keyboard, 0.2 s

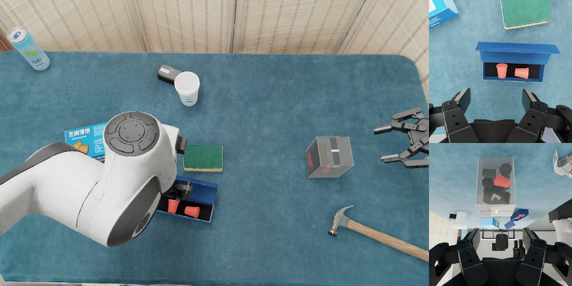R 395 686 277, -87 50 -2, 2 0 -100, 60. L -117 694 164, -4 100 0, 98 4 -19, 70. Camera 865, 0 93 38, 100 0 0

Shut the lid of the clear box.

L> a5 r3
